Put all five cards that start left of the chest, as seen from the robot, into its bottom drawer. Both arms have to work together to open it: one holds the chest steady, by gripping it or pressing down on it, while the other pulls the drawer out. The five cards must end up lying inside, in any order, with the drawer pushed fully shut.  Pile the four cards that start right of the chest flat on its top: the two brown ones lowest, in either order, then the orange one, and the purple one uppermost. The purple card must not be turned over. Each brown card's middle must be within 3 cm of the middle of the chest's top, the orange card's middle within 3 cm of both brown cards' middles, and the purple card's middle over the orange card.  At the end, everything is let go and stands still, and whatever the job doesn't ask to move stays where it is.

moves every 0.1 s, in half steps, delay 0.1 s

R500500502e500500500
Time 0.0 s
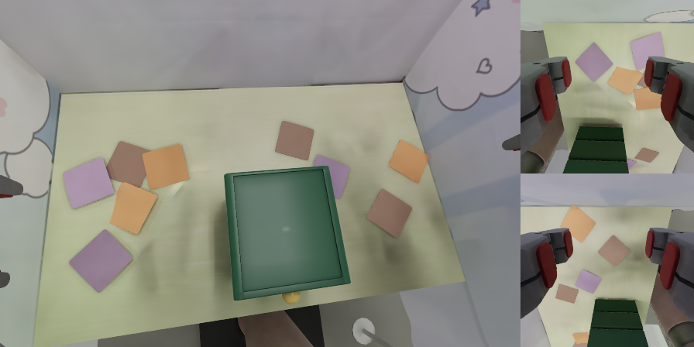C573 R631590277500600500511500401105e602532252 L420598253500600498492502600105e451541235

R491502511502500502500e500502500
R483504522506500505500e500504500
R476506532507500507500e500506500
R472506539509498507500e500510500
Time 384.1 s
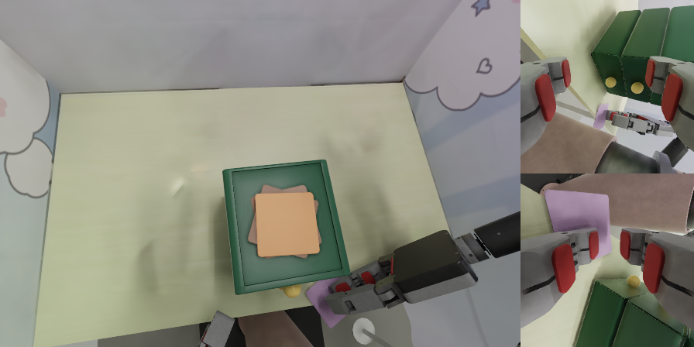C573 R559645220435566462443425467038e619594201 L496633211541544580520410539106e447592188

R438488479489526527500
R433486471485536531500
R429482468478546534500e492484374
R445482468473550529500e494472369
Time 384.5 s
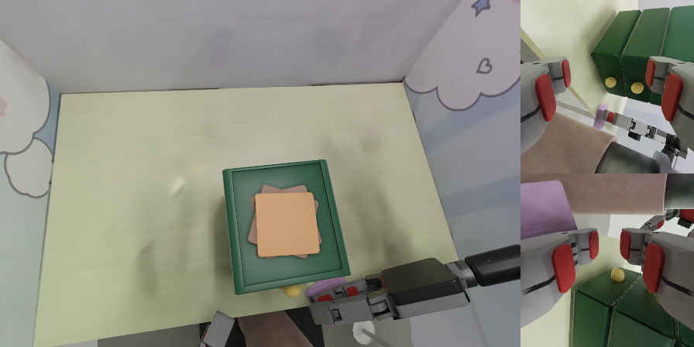C573 R545642215415546475455411488038e616593184 L496633211541544580520410539106e447592188

R463484472471552525500
R481490476469554523500
R492492479469554523500
R509502487470556521500e508440408
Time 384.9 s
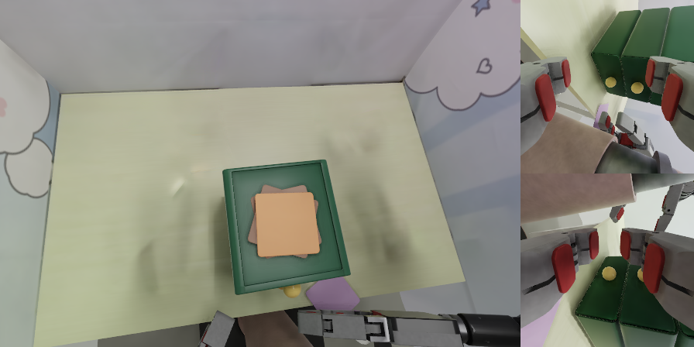C573 R538638211404526505476405521038e613584159 L496633211541544580520410539106e447592188

R523508492470556521500e521442418
R538518484476554516500
R550532483479554510500
R547544475486544500500
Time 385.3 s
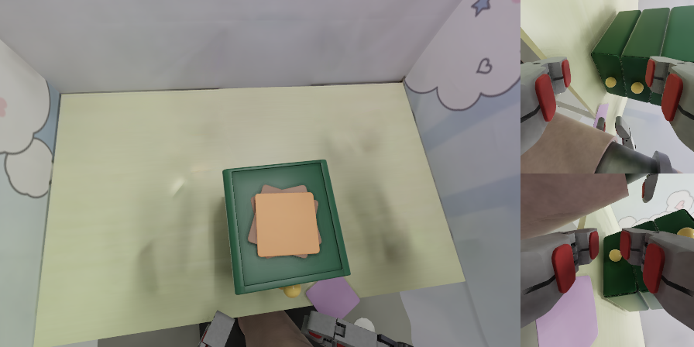C573 R543640209411517541503410543038e613573145 L496633211541544580520410539106e447592188

R539550472493532491500e509476477
R535546470502522482500e508480479
R534540467511516475500
R531528475517514474500
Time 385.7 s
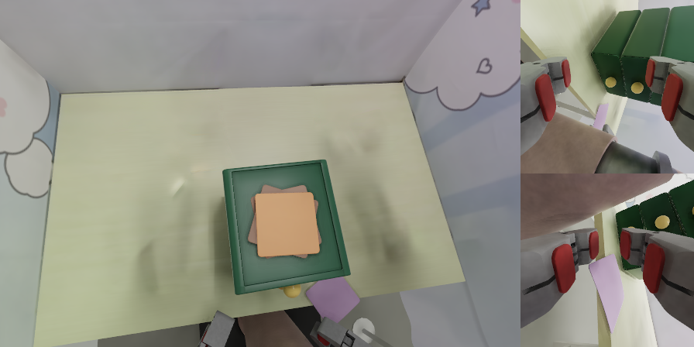C573 R552650203424524561504409542038e614568140 L496633211541544580520410539106e447592188

R530518481519512474500
R527508489519508476500
R525502495519506478500
R519500496516506486500
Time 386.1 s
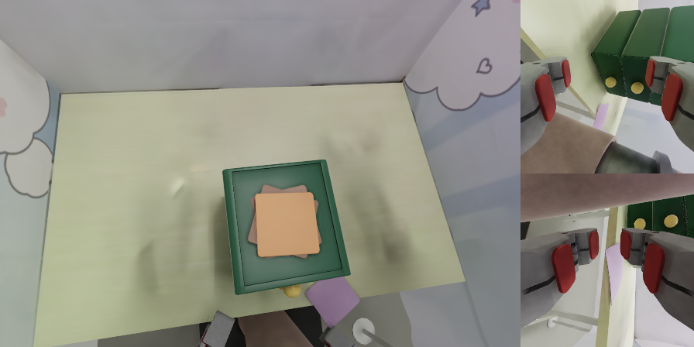C573 R558653200435529570489405529038e614567140 L496633211541544580520410539106e447592188

R514500498511504491500
R508502499505502494500
hold
hold
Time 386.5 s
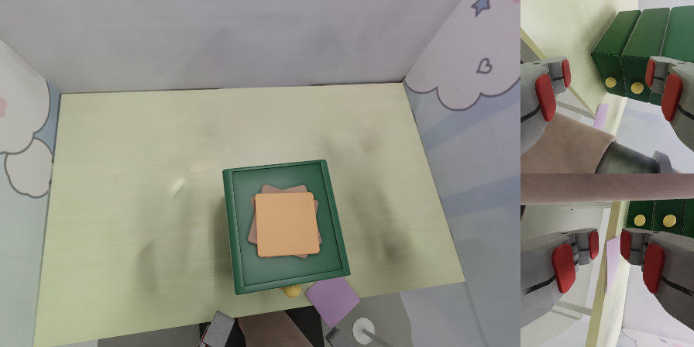C573 R560653199438528574483404522038e616569141 L496633211541544580520410539106e447592188

hold
R499500508
R496500516504500502500
R495498526506500505500
R495500532506500503500
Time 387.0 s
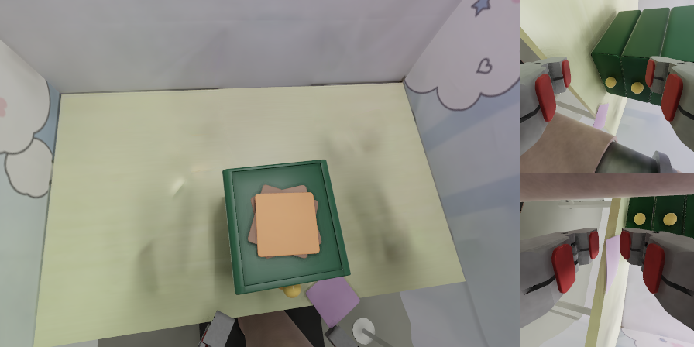C573 R560653201438526574484404521038e616570142 L496633211541544580520410539106e447592188

R493500531506500503500
R493500531506500505500
R495500526506500503500
R496500518504500502500
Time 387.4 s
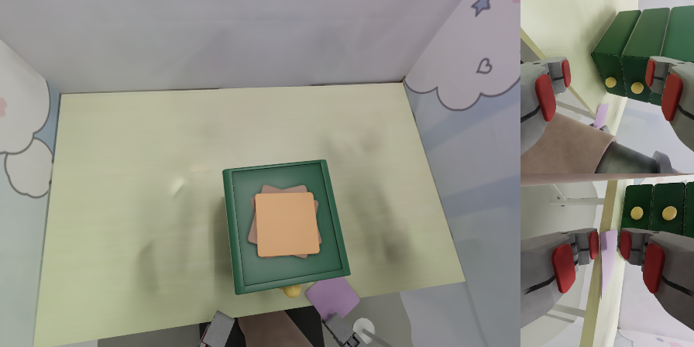C573 R559654208438522575487402517038e617574145 L496633211541544580520410539106e447592188

R499500508502500502485e516506500
R500498502502500500485e513498493
R500496500500500500488
R500498500500500500490
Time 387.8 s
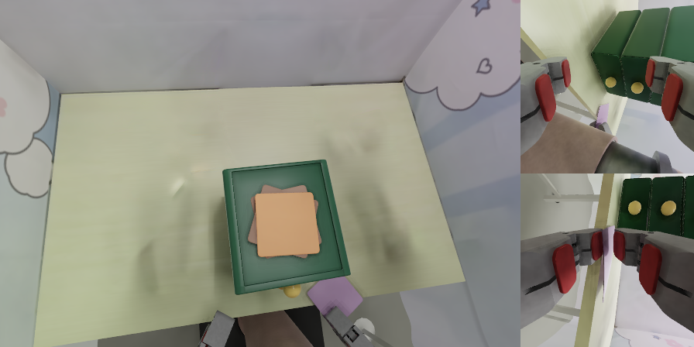C573 R559653211438519576488402515016e620576146 L496633211541544580520410539106e447592188

R500498500500500500505
hold
R500490500
R502484502
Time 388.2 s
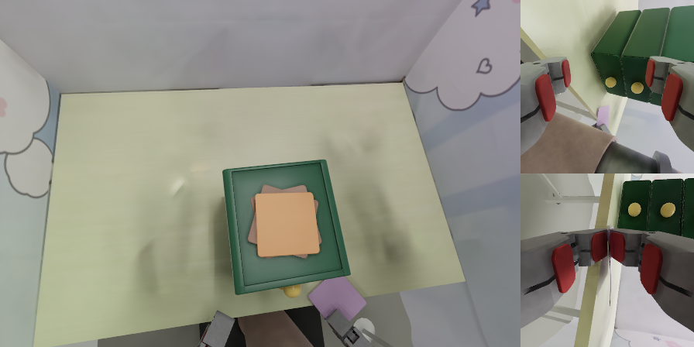C573 R559652211438519576487402515009e619574145 L496633211541544580520410539106e447592188

R502476504500504498500e487468472
R501472506498508498500e479458468
R500476504496508500500
R502482504498508500500
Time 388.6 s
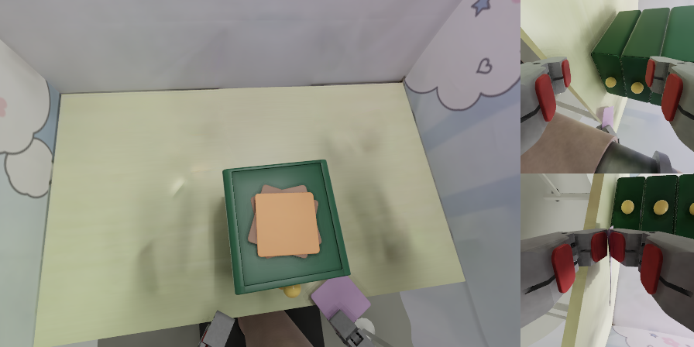C573 R559647211440521578487402516009e616568140 L496633211541544580520410539106e447592188

R500490502
hold
hold
hold
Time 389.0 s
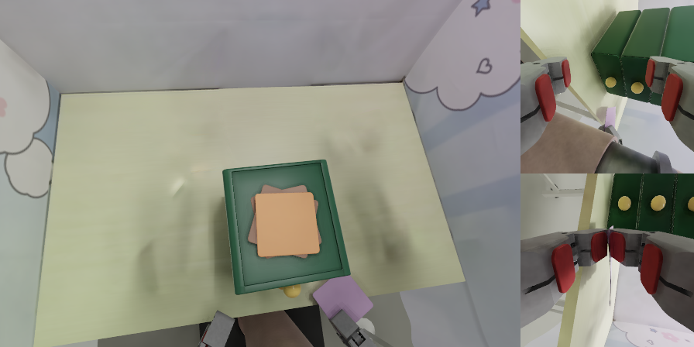C573 R559646212443521579488402517009e613566139 L496633211541544580520410539106e447592188

R500498500509496491500
R500494502516492482500
R500490500523486470500
R503490494531482459500
R503490492535478454500
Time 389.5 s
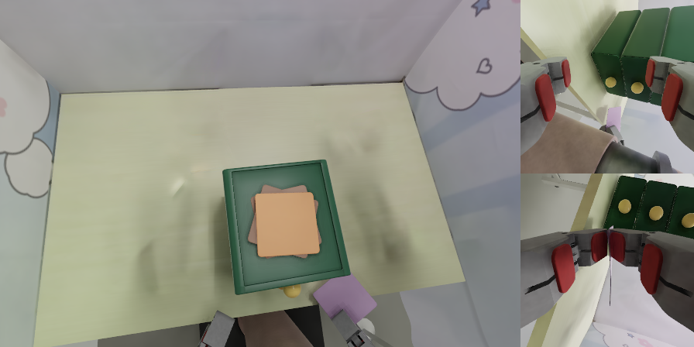C573 R559644212440520578469405500009e613565139 L496633211541544580520410539106e447592188

R501490488535476452500
R497490490537476454500
R493490491537474456500e503488490
R488488499541472458500e505492492
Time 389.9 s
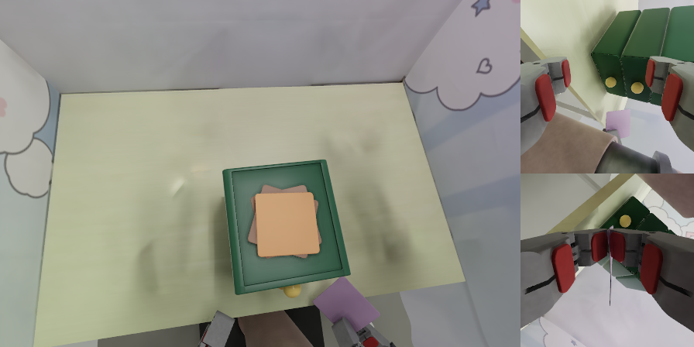C573 R559642210434521572441427467009e612563137 L496633211541544580520410539106e447592188

R482484502543470460500
R473484505542468462500
R469482509544466465500
R462476516545462471500
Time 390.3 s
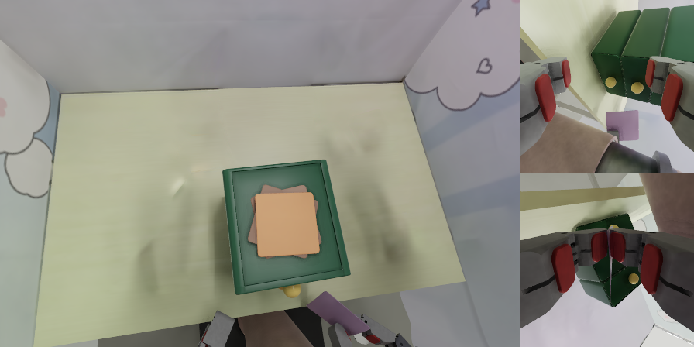C573 R555639210424521561436463433009e612563137 L496633211541544580520410539106e447592188

R458470520543460475500
R451460521532456485500e531530509
R447452522521452496500e550550520
R456454513506460505500
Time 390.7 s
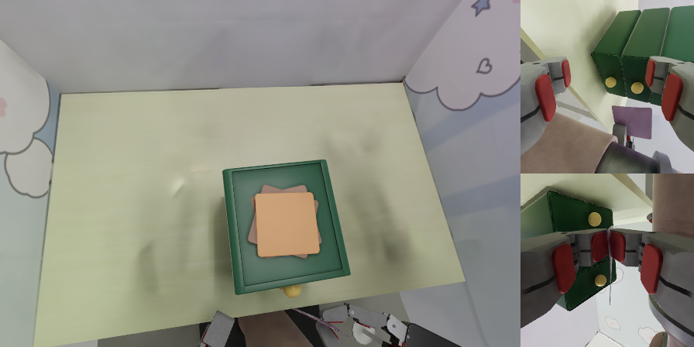C573 R544631214410518540458492409009e616568140 L496633211541544580520410539106e447592188

R467460510489470511500
R471460507480474514500
R475460507474476513500e547552553
R477462504468478513500e542546555
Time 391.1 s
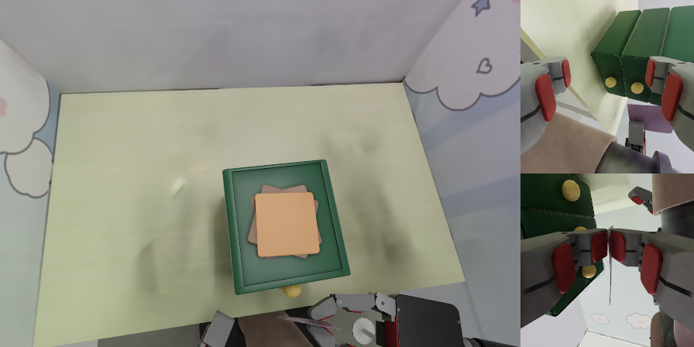C573 R537622216402512516481479404009e623580149 L496633211541544580520410539106e447592188

R478460500464478514500
R482460502462482512500
R484462500461484508500
R484462500459484506500
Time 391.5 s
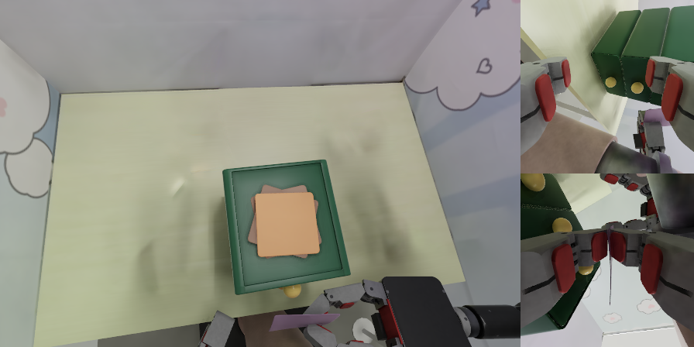C573 R532614216400505499498451413009e630589161 L496633211541544580520410539106e447592188

R484462498459484504500
R486464496460486500500
R486466496460486496500
R488466497460486494500
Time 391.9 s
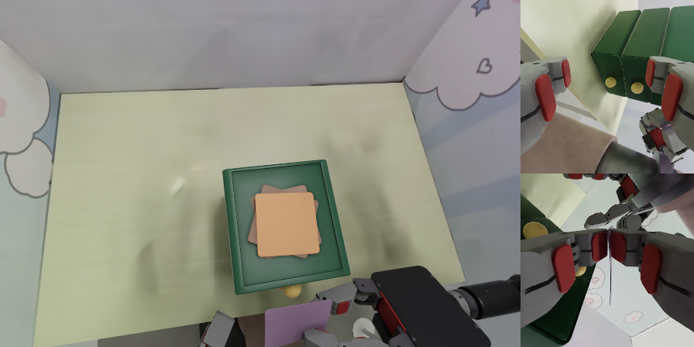C573 R529605215401501487508425434009e630593171 L496633211541544580520410539106e447592188

R488466497462486494500
R488468497463488492500e486508539
R490468497463488490500e484508540
R490466501465488490500
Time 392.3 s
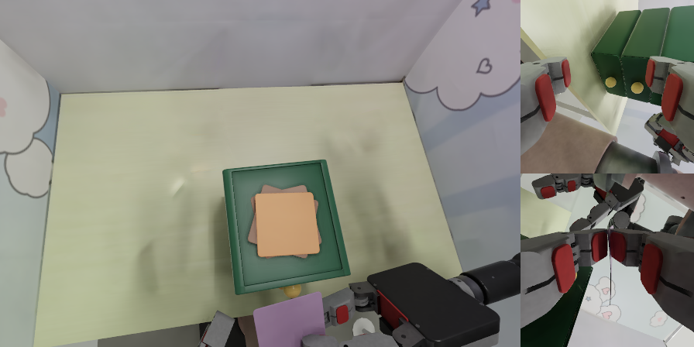C573 R527599214403501476508408461009e630595180 L496633211541544580520410539106e447592188

R490466501465488488500
R492466501465488486500
R492468501467486484500
R493468505470486481500
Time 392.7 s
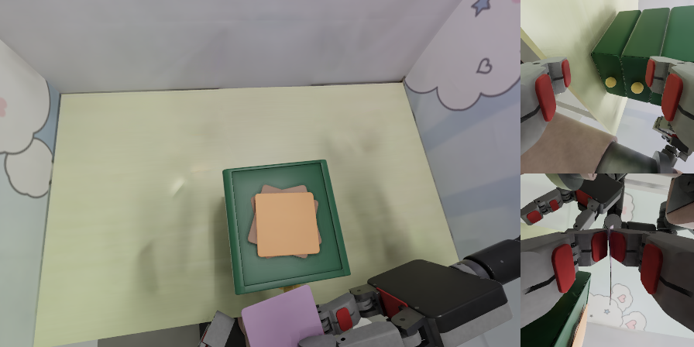C573 R525591214406503467501401489009e628596190 L496633211541544580520410539106e447592188

R495468510472488479500
R496470522480490478500
R497470530487490474500
R503476547503494468500
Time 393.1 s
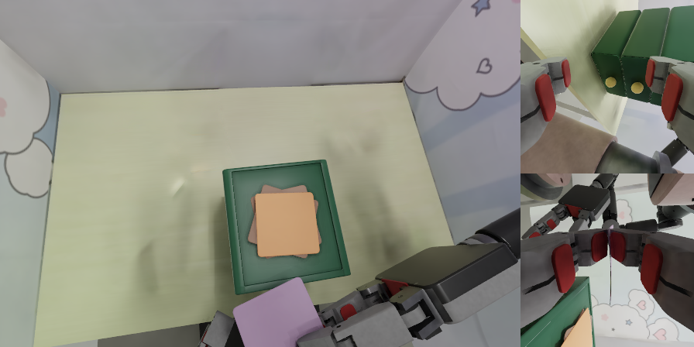C573 R523584217410511457484402509009e626594208 L496633211541544580520410539106e447592188

R507480565518498464500
R511490586536500464500
R515502598552502463500
R517510602554504468500
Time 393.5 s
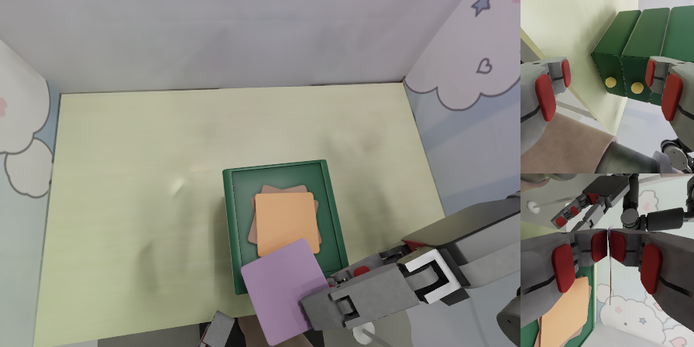C573 R525582232418542461458410492009e625582234 L496633211541544580520410539106e447592188

R519516603551504471500
R514516576526512469500
R509514547503522468500
R504508519494518479500
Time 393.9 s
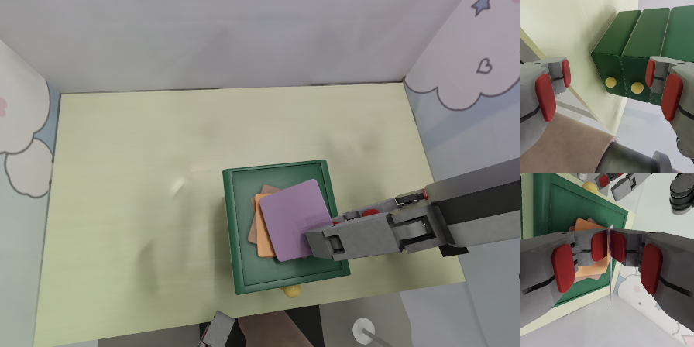C573 R529586251430569481435428474009e623567249 L496633211541544580520410539106e447592188

R498500500491512491500
R498498498494506497500
hold
hold
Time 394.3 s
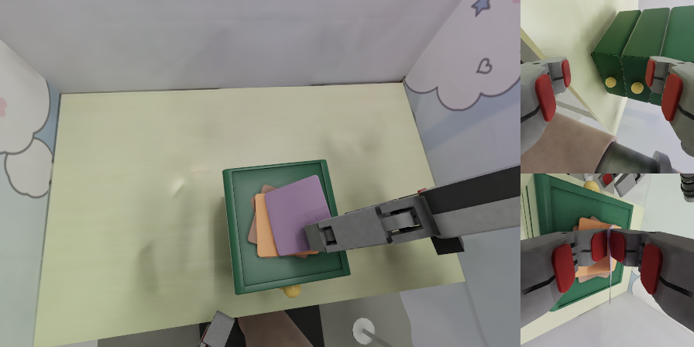C573 R529587252434573483429432483009e621563251 L496633211541544580520410539106e447592188

hold
R500500500500500500523
R500502500500500500523
R500502500500500500506
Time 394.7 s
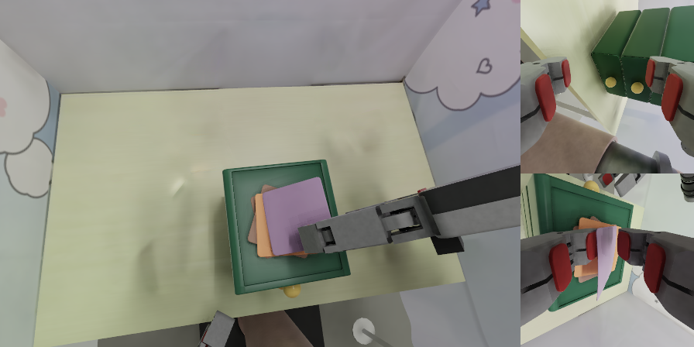C573 R529587252434573483429432483027e621562251 L496633211541544580520410539106e447592188

R500502500500500500506
R510488503
R520476504
R531462507
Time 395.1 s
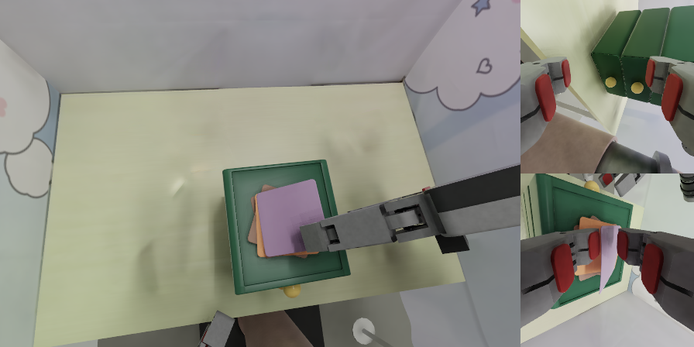C573 R531585252434573483429432482027e621561252 L496633211541544580520410539106e447592188

R541454511500500500505
R530446505500500500529
R517444496500502500526
R504442484500502500525
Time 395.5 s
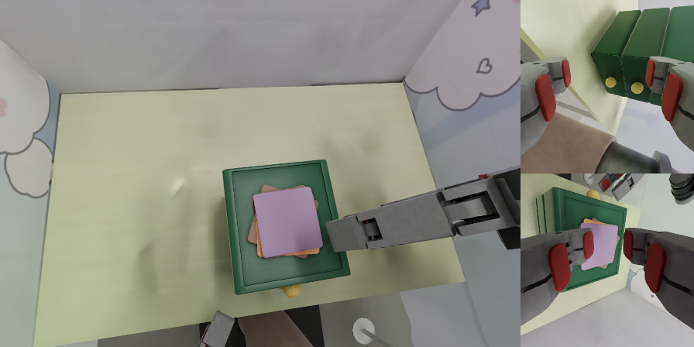C573 R537575253434573483429432483050e623553256 L496633211541544580520410539106e447592188

R495442475502500500523
R495456475502498500515
R492470477500500500514
R495484487
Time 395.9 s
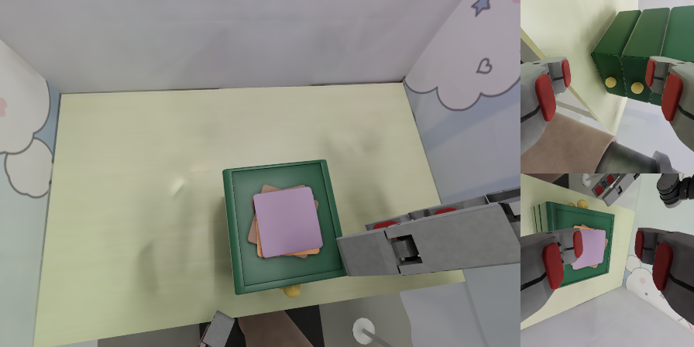C573 R537564248434573483428432484079e622545258 L496633211541544580520410539106e447592188

hold
hold
hold
hold
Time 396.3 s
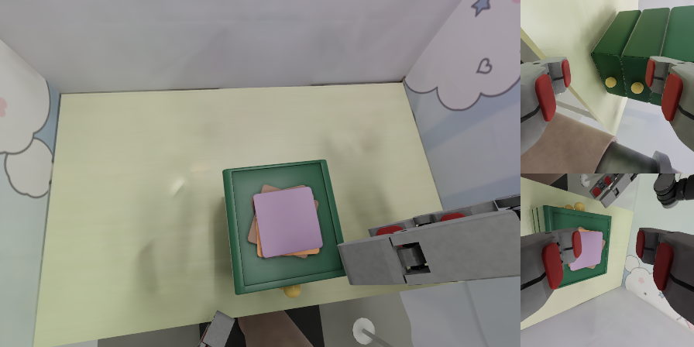C573 R537563247434573483428432484081e621543259 L496633211541544580520410539106e447592188

hold
R500502500500500500506
hold
hold
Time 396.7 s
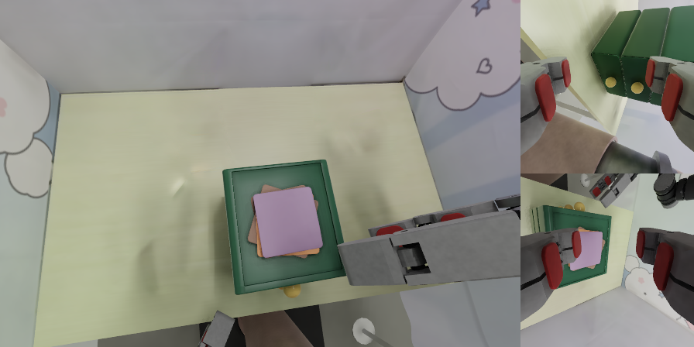C573 R537563247434573484428432484083e621543259 L496633211541544580520410539106e447592188

hold
hold
R500500500500500500506
hold
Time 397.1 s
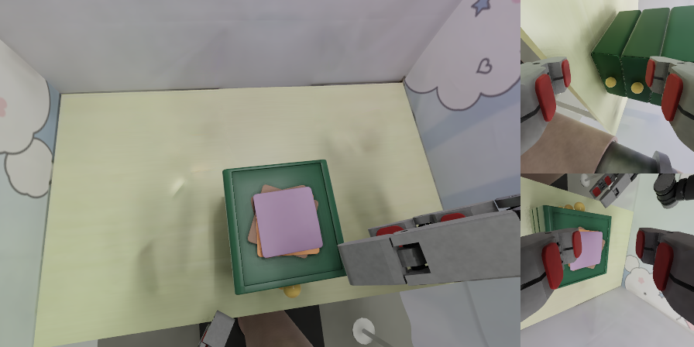C573 R537563247434573484428432484083e621543259 L496633211541544580520410539106e447592188

hold
hold
hold
R500500500500500500505
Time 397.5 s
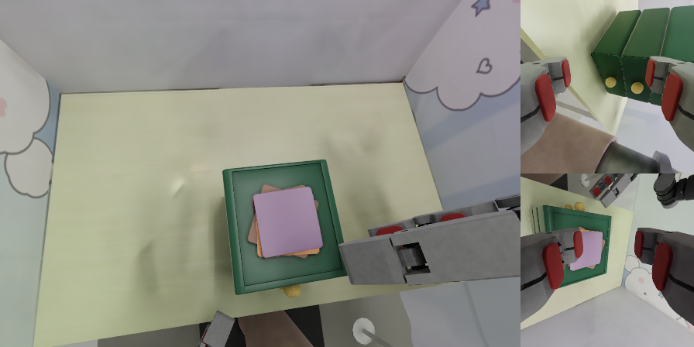C573 R537563247434573484428432484081e621543259 L496633211541544580520410539106e447592188

hold
hold
hold
hold
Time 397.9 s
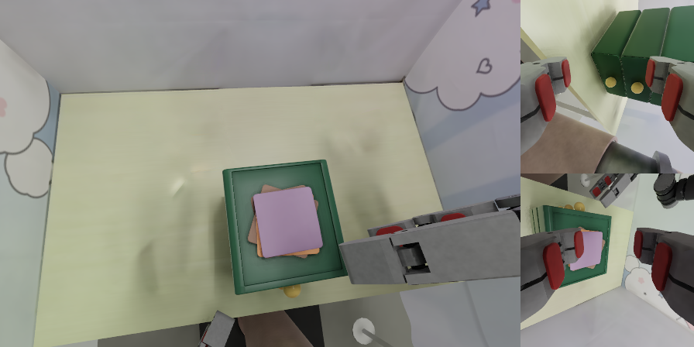C573 R537563247434573484428432484078e621543259 L496633211541544580520410539106e447592188

R500500500500500500505
hold
hold
hold
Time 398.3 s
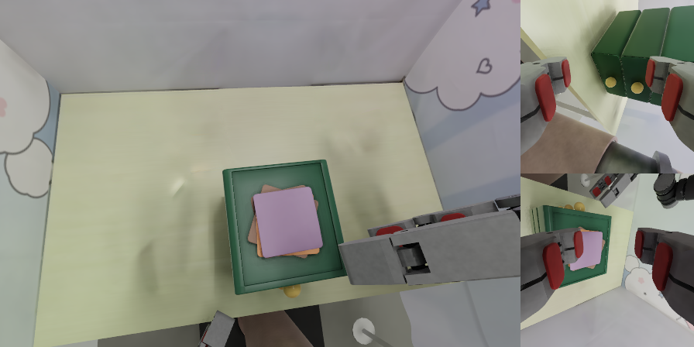C573 R537563247434573484428432484078e621543259 L496633211541544580520410539106e447592188

R500500500500500500506
R500500500500500500505
hold
hold
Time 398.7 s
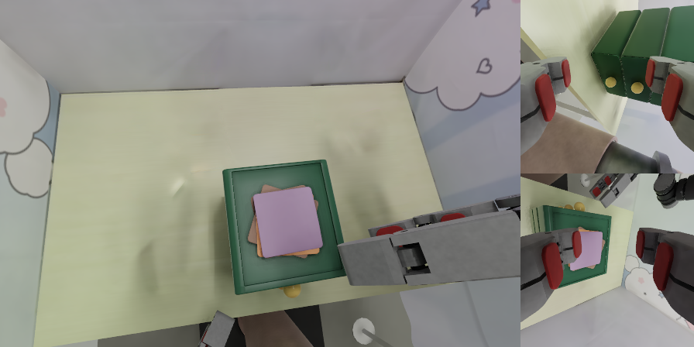C573 R537563247434573484428432484081e621543259 L496633211541544580520410539106e447592188

hold
R500500500500500500506
hold
hold
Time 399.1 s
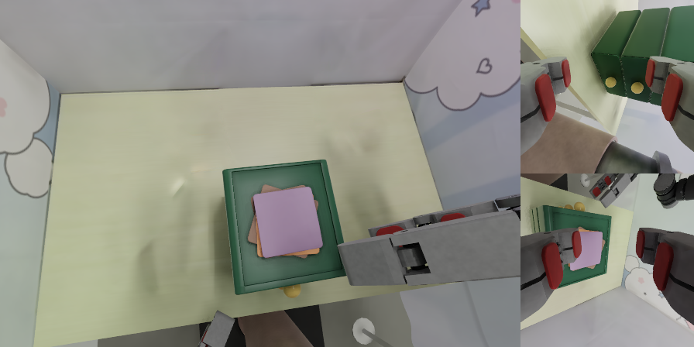C573 R537563247434573484428432484082e621543259 L496633211541544580520410539106e447592188

hold
hold
R500500500500500500505
hold
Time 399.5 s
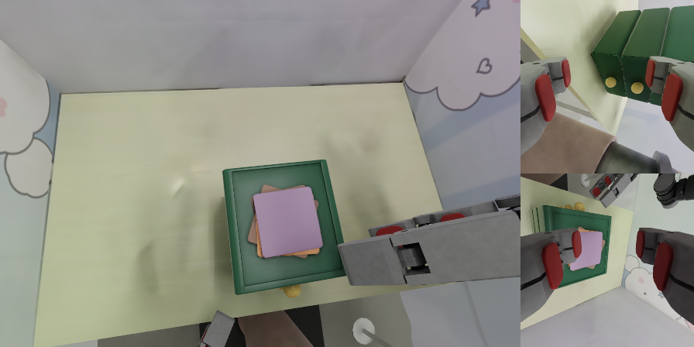C573 R537563247434573484428432484083e621543259 L496633211541544580520410539106e447592188

hold
hold
hold
R500500500500500500506
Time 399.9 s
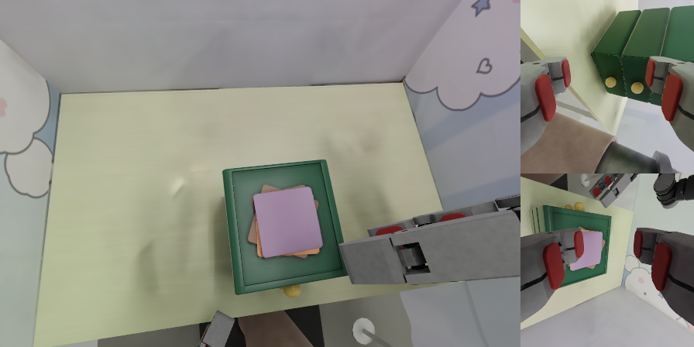C573 R537563247434573484428432484079e621543259 L496633211541544580520410539106e447592188

hold
hold
hold
hold
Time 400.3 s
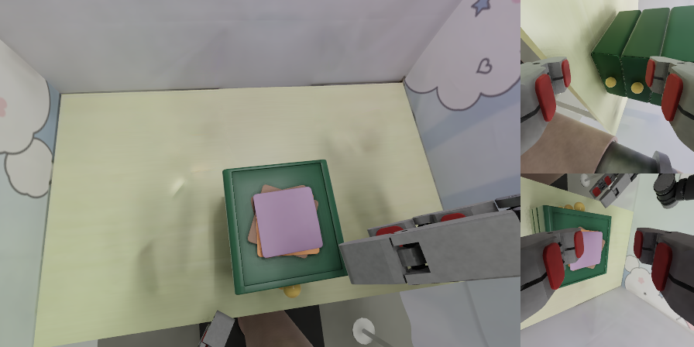C573 R537563247434573484428432484077e621543259 L496633211541544580520410539106e447592188

R500500500500500500505
hold
hold
hold
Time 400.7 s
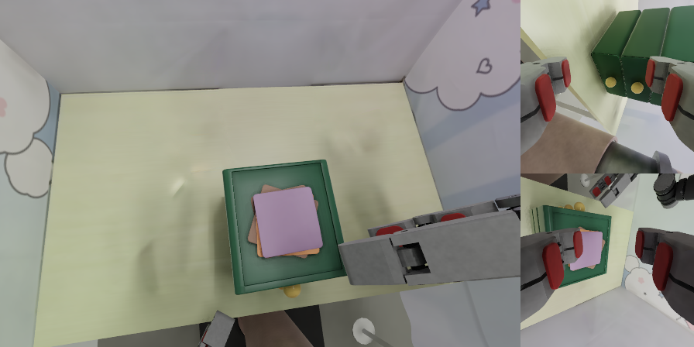C573 R537563247434573484428432484078e621543259 L496633211541544580520410539106e447592188

hold
R500500500500500500506
hold
hold
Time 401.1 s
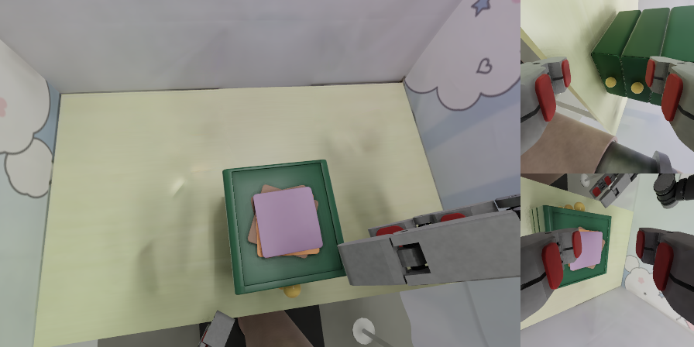C573 R537563247434573484428432484081e621543259 L496633211541544580520410539106e447592188

hold
R500500500500500500505
R500500500500498500505
hold
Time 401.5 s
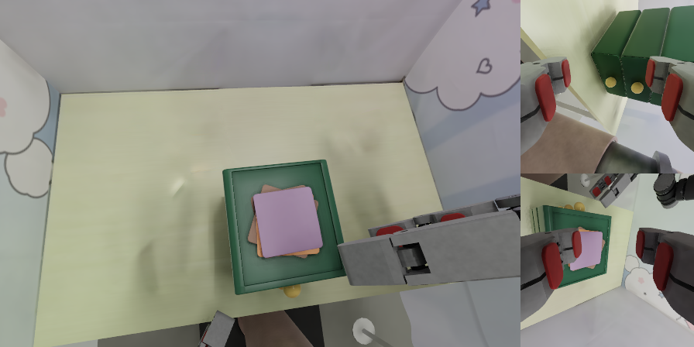C573 R537563247434573483428432484083e621543259 L496633211541544580520410539106e447592188

hold
hold
R500498500500500500505
R500500500500500500506
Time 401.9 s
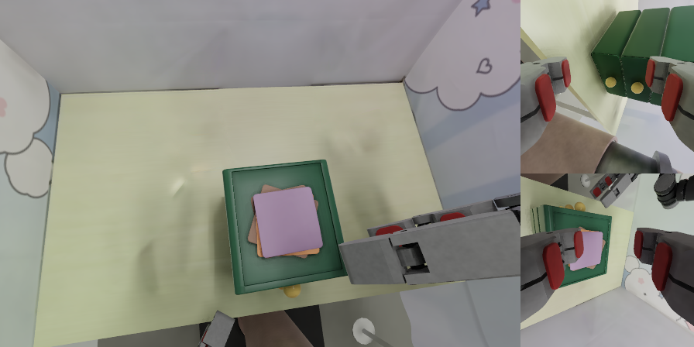C573 R537563247434574483428432483081e621543259 L496633211541544580520410539106e447592188

hold
hold
hold
hold
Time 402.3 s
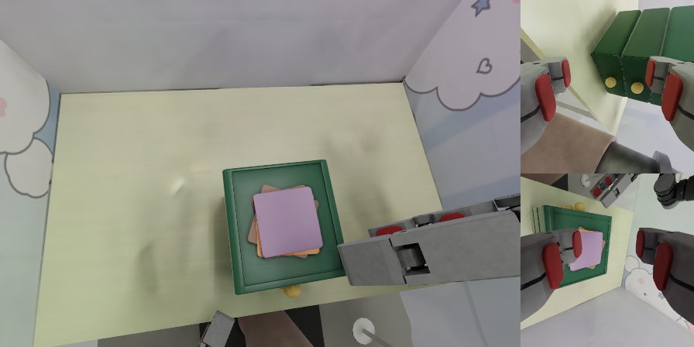C573 R537563247434574483428432483082e621543259 L496633211541544580520410539106e447592188

done
